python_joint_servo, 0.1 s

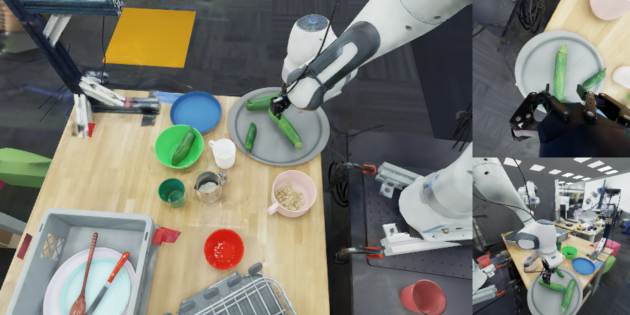R joints -21 18 -11 -142 11 159 11, 394 -264 105, 0 0 -100, 80 60 1, 70. Camera 480 323 909, 6 -45 -89, -99 -14 0
arm.servo_j([-0.362, 0.309, -0.198, -2.475, 0.186, 2.776, 0.195])
arm.gripper.move(0.070)

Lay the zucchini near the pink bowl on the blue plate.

arm.servo_j([-0.380, 0.374, -0.169, -2.466, 0.226, 2.833, 0.167])
